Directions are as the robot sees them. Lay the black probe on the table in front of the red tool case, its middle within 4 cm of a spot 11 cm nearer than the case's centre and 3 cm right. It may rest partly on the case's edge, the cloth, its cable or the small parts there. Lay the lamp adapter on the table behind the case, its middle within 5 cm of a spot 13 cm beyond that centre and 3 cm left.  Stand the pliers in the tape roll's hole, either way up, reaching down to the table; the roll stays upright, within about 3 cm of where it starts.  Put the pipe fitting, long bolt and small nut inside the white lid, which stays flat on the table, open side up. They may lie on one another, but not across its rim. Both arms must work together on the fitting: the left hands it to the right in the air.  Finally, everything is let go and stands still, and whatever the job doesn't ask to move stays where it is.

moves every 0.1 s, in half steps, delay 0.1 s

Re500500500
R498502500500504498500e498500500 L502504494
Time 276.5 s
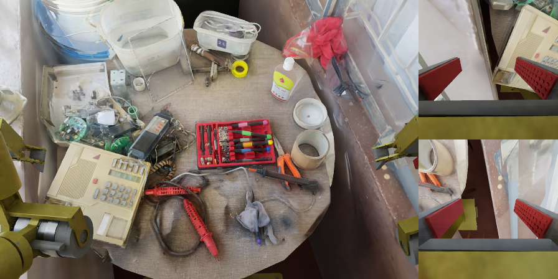C563 R611707340499600499600501504085e624678297 L394704333499600502600501506084e418674291

R492506498500508498500e496502500 L502504494
R488510497498510498500e496504498 L502504498
R484512497498514498500e494504498
R480516495500516496500e492508496
R474520493498518496500e490510494
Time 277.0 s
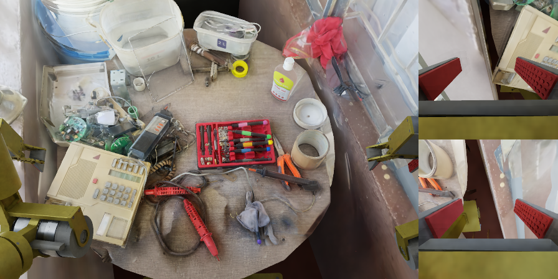C563 R608709339501600499600499494085e623679296 L394704333499600502600501506084e418675291

R472520491498522496500e488510493
R468522491500524496500e488512491
R464526488500524496500e488512491
R463528486500526496500e486512489
R459528484500528496500e484514489
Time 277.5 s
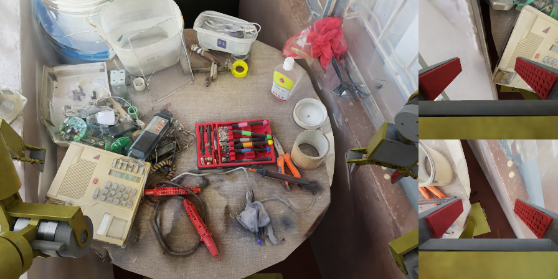C563 R599716336504600498596496471085e620682294 L394704333499600501600501506084e418675291

R457528482500530496500e482512489
R453528480502530496500e483514487
R451530476502530496500e483514487
R451530474502530496500e483514485
R447528472502530498500e481514485
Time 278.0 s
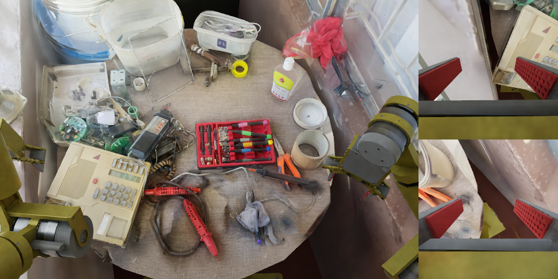C563 R586724331506600498582494443085e616686290 L394704333499600501600501506084e418675291

R447528470502530500500e483514485
R447526468504530500500e483514483
R447526466502530500500e481514483
R449524466502528500500e481512485
R449522466502526500500e483512485
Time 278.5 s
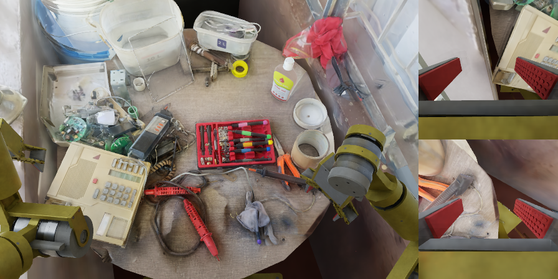C563 R571731323506600499561496421085e611689286 L394704333499600501600501506084e418675291

R450520464502526502500e483510483
R454518464502526502500e485510483
R456516464502524502500e485510485
R458514464502522504500e485510485
R463510468502520504500e487508485
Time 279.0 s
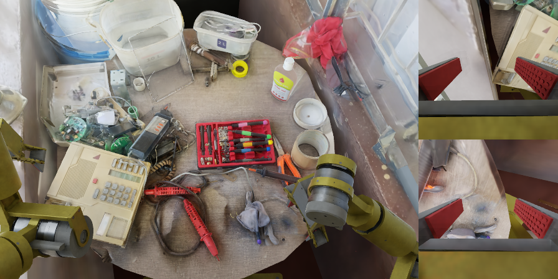C563 R558736313503600500539498408085e606692281 L394704333499600501600501506084e418675291

R465510470500518502500e486506489
R471508475500516502500e488504491
R477506479500514502500e492504492
R481504481500510502500e492504494
R487502487500506500500e494502496
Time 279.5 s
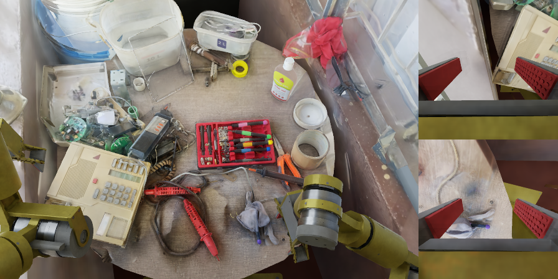C563 R550738305500600500524500403085e604694278 L394704333499600501600501506084e418675291

R494502494e496500498
Re500500500
hold
hold
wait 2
R502500502500502500460
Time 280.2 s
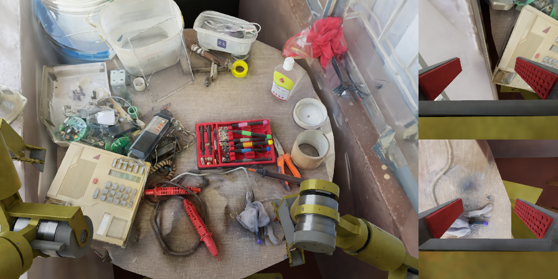C563 R548738304500600499522500403085e603694278 L394704333499600501600501506084e418675291

R504502502500502500460
R506502500500500500460
R506502500500500500465e487510475
R506502500500500500485e481512471
hold
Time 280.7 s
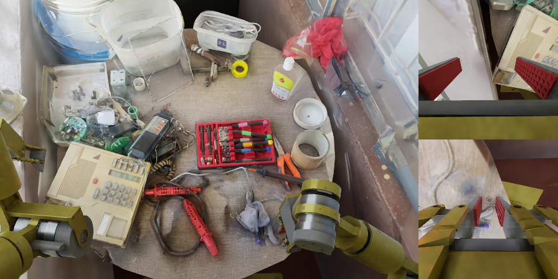C563 R549739304500600500522500402022e602695276 L394704333499600501600501506084e418675291

R504502500
hold
Re489506483
R502502500e487508481
R502504498
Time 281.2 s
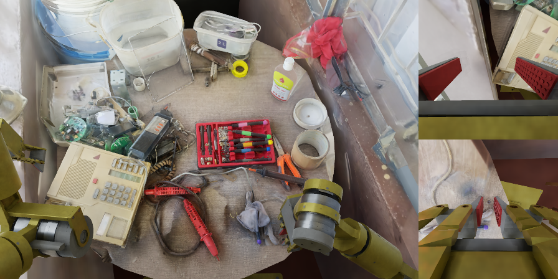C563 R550739304500600500522500402019e600696273 L394704333499600501600501506084e418675291

hold
R502502500
R500504500
Re491504486
R502502500e489506483
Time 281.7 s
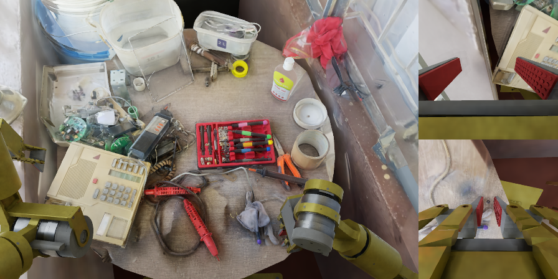C563 R550740304499600500522500402019e600697271 L394704333499600501600501506084e418675291

R498502500
R500502500
R500504500
hold
R502502500
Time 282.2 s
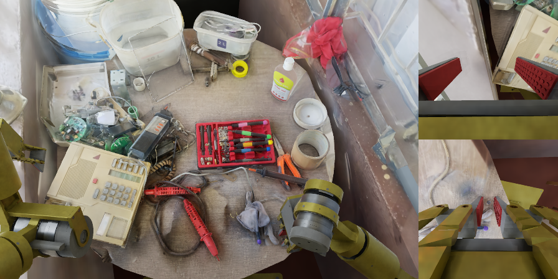C563 R550740304499600500522500402019e598698269 L394704333499600501600501506084e418675291

R502504500
Re491504486
R500502500e489504485
R498504500
hold
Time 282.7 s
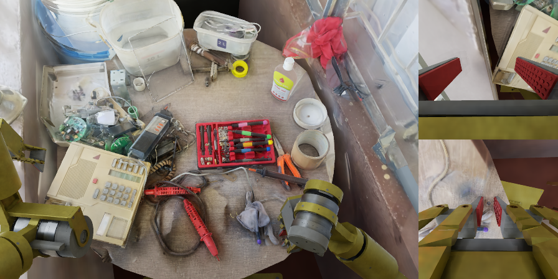C563 R550741304499600500522500402019e598698268 L394704333499600501600501506084e418675291

R500502500
R500502500
R500504500
R500500500
R500500500
R500500500
R502498500
R502498498
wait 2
R500504500
hold
R500502500500500500481
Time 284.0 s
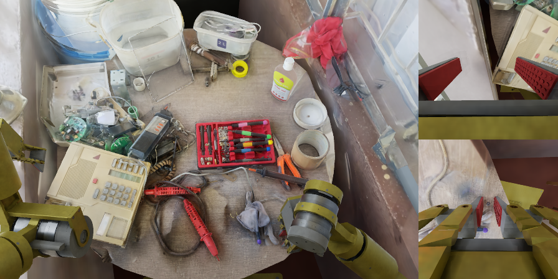C563 R550741304499600500521500402019e598698267 L394704333499600501600501506084e418675291

R500500500500500500481
R500500500500500500490
R500500500500500500495
R500500500500500500495
R500500500500500500495
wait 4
R502476504
R504450510
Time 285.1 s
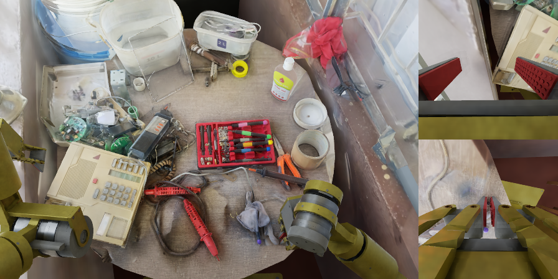C563 R550741304500600499522500402006e597697269 L394704333499600501600501506084e418675291

R506436540502496502495
R513430567504492500495
R517430579504492500495
R516430581504492502495e512448587
R518428585506492500495e524442591
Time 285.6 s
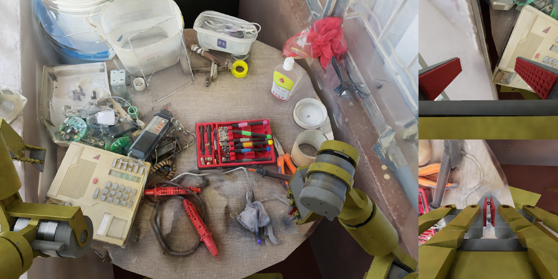C563 R554724317499600501528501404006e593690282 L394704333499600501600501506084e418675291

R522430587506490498495
R520432583504492500495
R519434577504494500495e531432571
R515448559504494500495e539440560
R516462545
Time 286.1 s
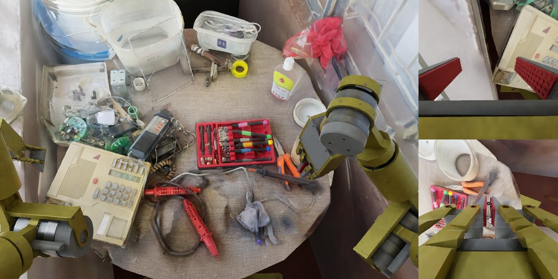C563 R558707338499600504536504407006e598674302 L394704333499600501600501506084e418675291

R507482522
R502494506e510492508
Re510496504
hold
hold
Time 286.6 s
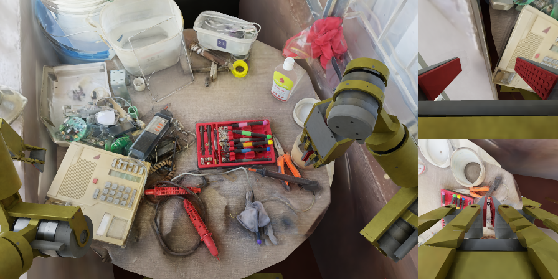C563 R560703342499600505536505407006e602669307 L394704333499600501600501506084e418675291

hold
R498502508500498500495e502498502
R495510524500496502495e504494504
R492518548500496502495e508488508
R495528568500494502495e507482512
R500534584500492502495e509478514
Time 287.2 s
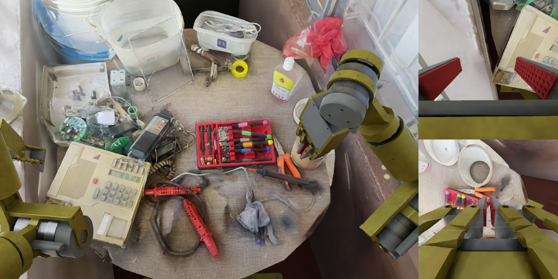C563 R558706349497600505540506408006e602667308 L394704333499600501600501506084e418675291

R510540601502492502495e509474518
R523544607504492500495e509474516
R535546604506490498495e509474516
R544546598506490498495e511474515
R550544586506492498495e509474514
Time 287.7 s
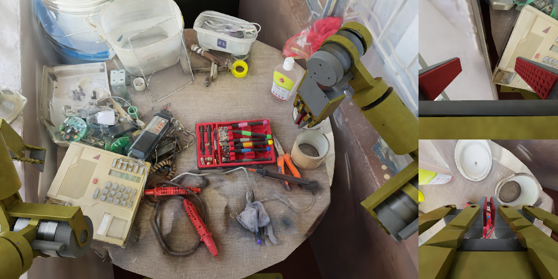C563 R563718377496600509549509413006e605661312 L394704333499600501600501506084e418675291

R545534570506492498495e508480510
R538526550502494498495e504482510
R525516527500498498495e504488506
R510506510e502496502
hold
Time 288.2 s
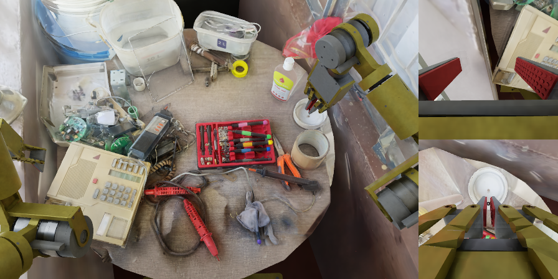C563 R572726391497599511553511416006e606657315 L394704333499600501600501506084e418675291

hold
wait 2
R500512500
R500524500
R500526500
R500522500
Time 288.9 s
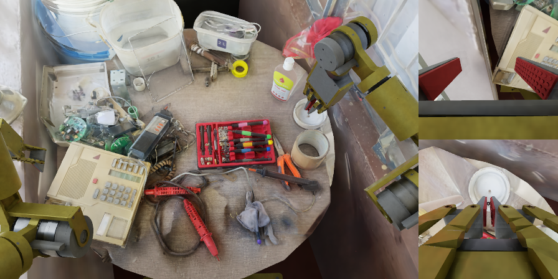C563 R572728392497599512553512416006e606657314 L394704333499600501600501506084e418675291

R500524500
R498528500
R498528498
R500524498
R500518498e510502500
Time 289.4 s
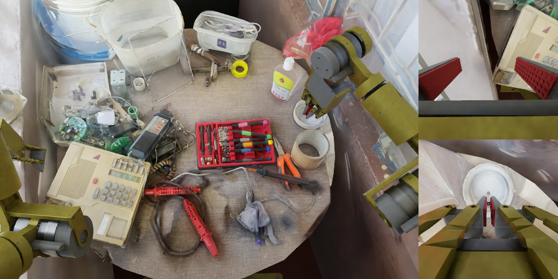C563 R572735392497599512553512416006e606659313 L394704333499600501600501506084e418675291

R500516500e512500501
R504516500
R500516500
R500510500500500500514
R500502500500500500510
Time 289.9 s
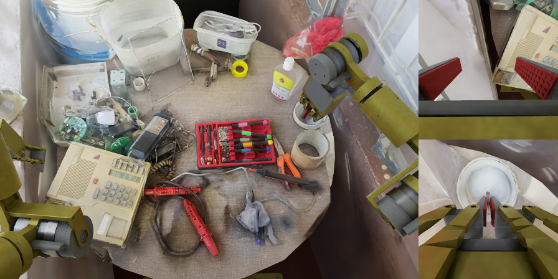C563 R572739392497599512553512416006e607659313 L394704333499600501600501506084e418675291

R500500500500500500509
hold
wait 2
R496472498
R492446494
R469432481496512502500
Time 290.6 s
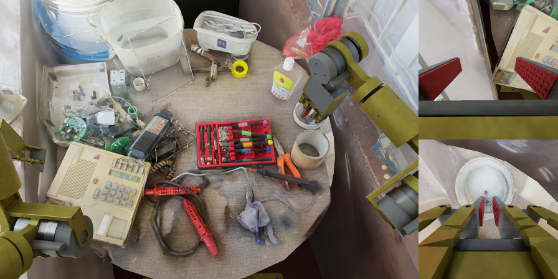C563 R572736390497599511554511416015e606659314 L394704333499600501600501506084e418675291

R448428464492524504500
R449444468492518506506
R461460474494512504506
R479480487498506502505e498486506
R494496498e508492504
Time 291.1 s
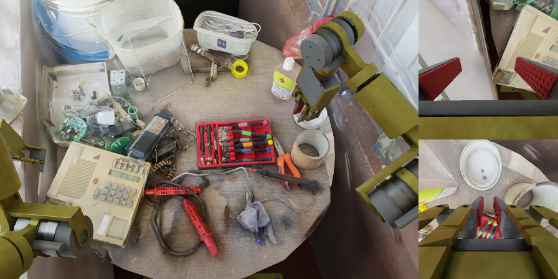C563 R561722383496600506540507409019e601655315 L394704333499600501600501506084e418675291

hold
hold
hold
R488502495e494498500
R461508484498504500500e484500499
R429514467498506502500e472500499
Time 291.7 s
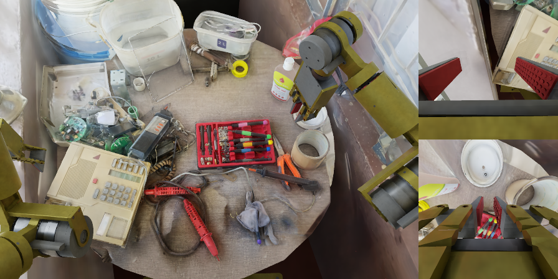C563 R559722382496600506539507408019e601654316 L394704333499600501600501506084e418675291

R400518450498508502500e462504494
R383522433496510502500e452500494
R373524418494508502500e446500492
R372524406494508502500e442500487
R378520403494510502500e447500486
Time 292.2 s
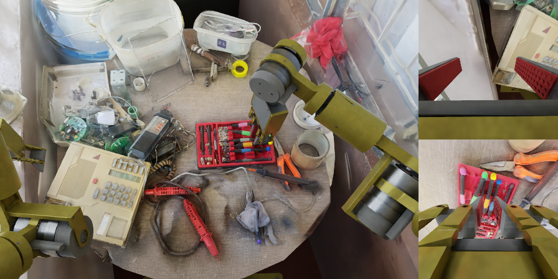C563 R530727366494600502530504405019e590655314 L394704333499600501600501506084e418675291

R396520405494508500500e451498486
R410514412496506502500e459500486
R439510433498506502500e472502489
R466506460e482500493
R487502485e490498498
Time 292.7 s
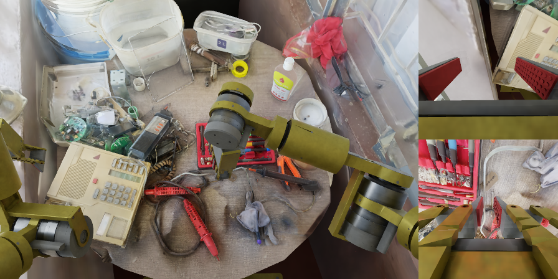C563 R507732344493600499522500403019e580655311 L394704333499600501600501506084e418675291

hold
hold
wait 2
R500512498498502500496
R498524496
R498528496
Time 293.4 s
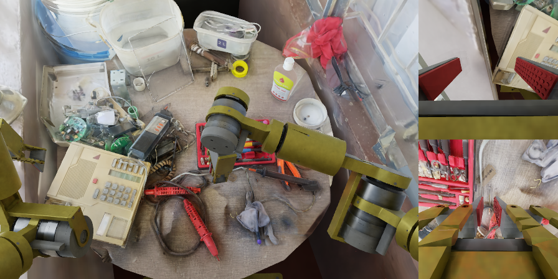C563 R505733343492600498522500402017e579655310 L394704333499600501600501506084e418675291

R500518498e489522483
R500518498e489526479
R496524494
R498520496
R500514498
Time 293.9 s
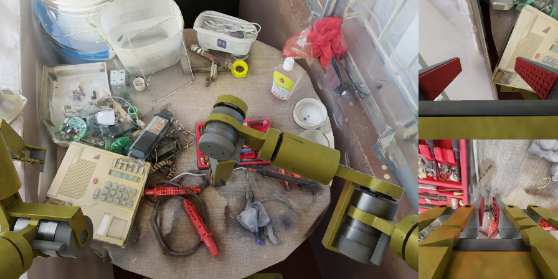C563 R505739342492600498521500402015e577660307 L394704333499600501600501506084e418675291

R500510500
R500510500e493512488
R500510500e493514488
R498506496500498500486
R500502498500498500486
